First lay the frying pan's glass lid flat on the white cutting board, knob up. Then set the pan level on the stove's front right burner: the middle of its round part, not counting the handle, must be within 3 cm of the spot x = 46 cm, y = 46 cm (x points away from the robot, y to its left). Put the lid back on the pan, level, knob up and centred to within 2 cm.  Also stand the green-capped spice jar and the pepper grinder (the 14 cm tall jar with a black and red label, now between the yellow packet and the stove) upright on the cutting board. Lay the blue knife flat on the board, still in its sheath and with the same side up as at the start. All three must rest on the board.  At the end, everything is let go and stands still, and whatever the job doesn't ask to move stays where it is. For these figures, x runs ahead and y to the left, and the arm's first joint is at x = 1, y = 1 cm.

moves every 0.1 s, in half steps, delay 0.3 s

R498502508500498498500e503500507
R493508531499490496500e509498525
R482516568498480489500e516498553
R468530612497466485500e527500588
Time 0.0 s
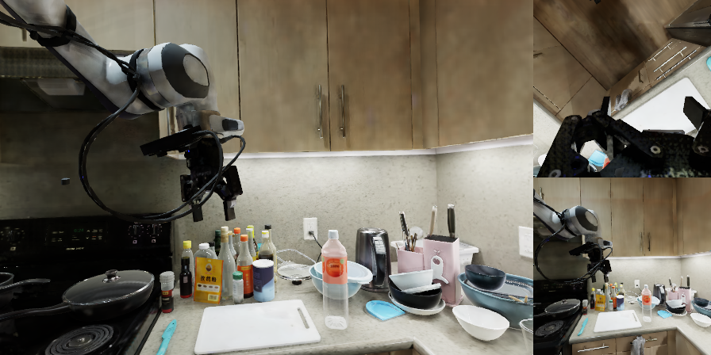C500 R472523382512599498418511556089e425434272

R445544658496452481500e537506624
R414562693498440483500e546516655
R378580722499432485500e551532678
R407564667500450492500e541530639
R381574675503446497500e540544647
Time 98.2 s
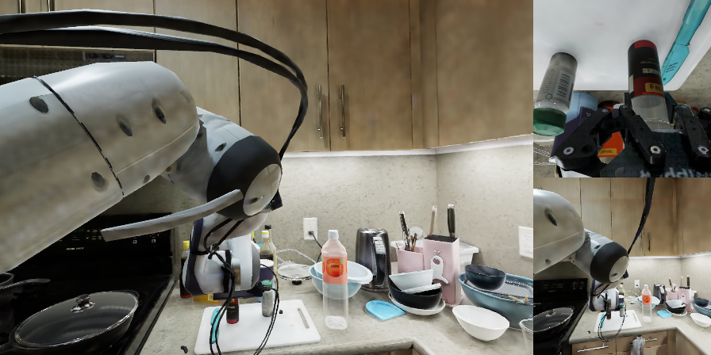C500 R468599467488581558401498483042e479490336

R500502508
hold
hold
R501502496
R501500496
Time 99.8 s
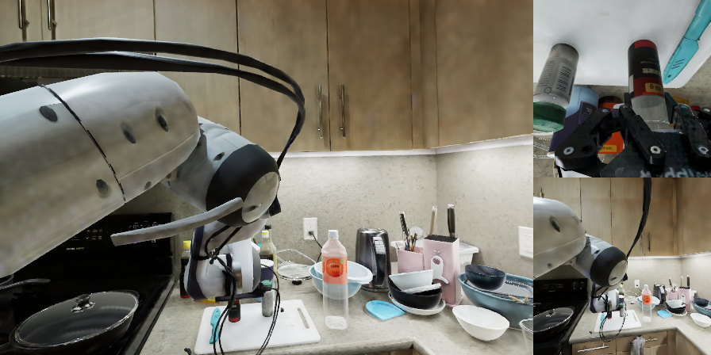C500 R468599469489579560402500482046e478492337

R499500498500500500512
R499480485
R502464474498500500500
R504444458
R504428448
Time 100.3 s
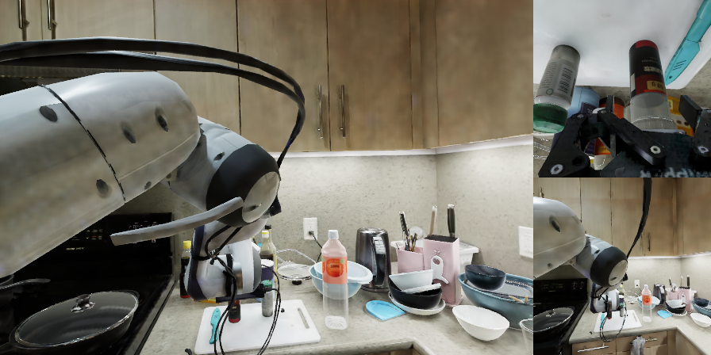C500 R469599469489579560402501482081e478491337

R504420439496500501500
R501418433494500501500
R500420430492500500500
R501426426490500500500
R501426426490500500500
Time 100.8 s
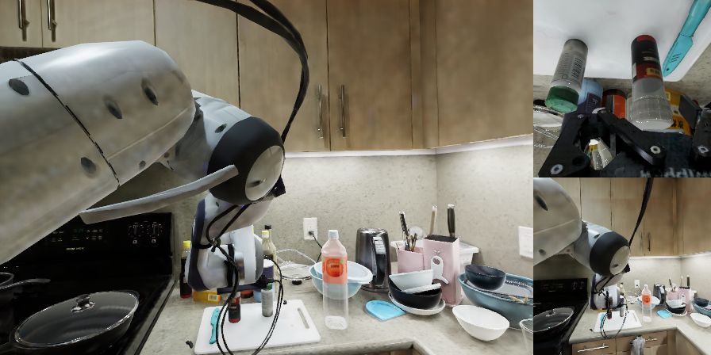C500 R471590465489578561402501482081e480484332

R500428428490500500500
R499448442492500498500
R495470458492498498500
R492486473492498498500
R492494484494498501500
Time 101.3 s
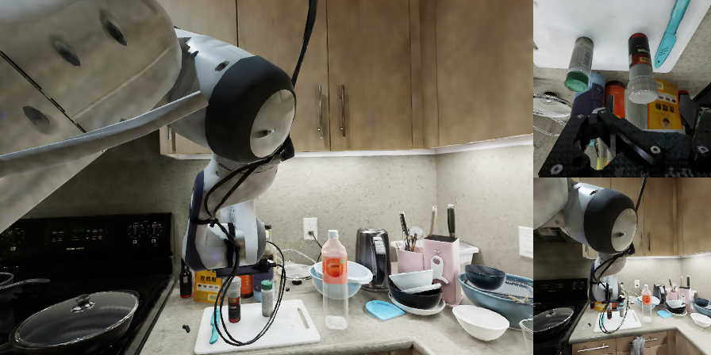C500 R472577456489579560402500482081e482473322

R494494490
R496492491
R499492494
R499492496
R500494498
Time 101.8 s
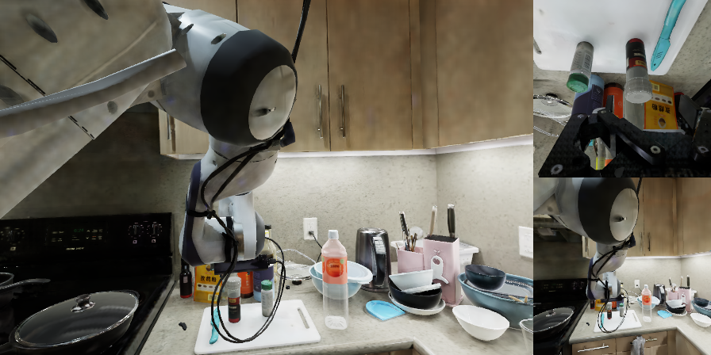C500 R472575452489580558402500481081e482469318

hold
hold
hold
hold
hold
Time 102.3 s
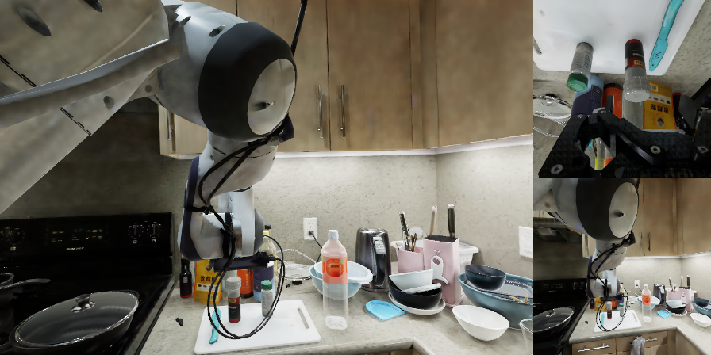C500 R472574452489581557402500481081e482468318

hold
hold
hold
hold
hold
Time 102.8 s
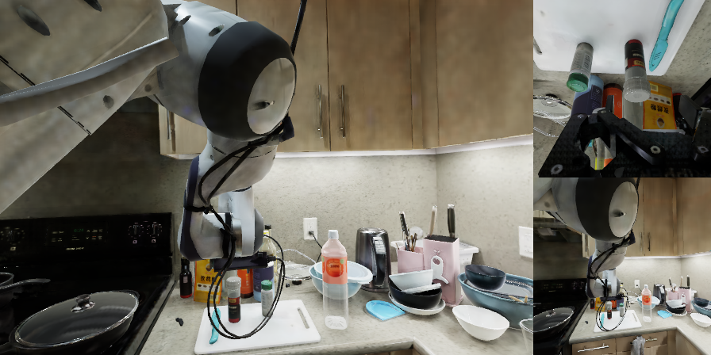C500 R472574451489581557402500481081e482468318

hold
hold
hold
hold
hold
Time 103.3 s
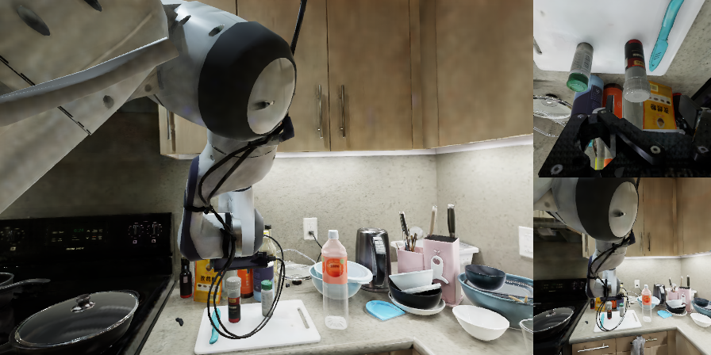C500 R472574451489581557402500481081e482468318

done
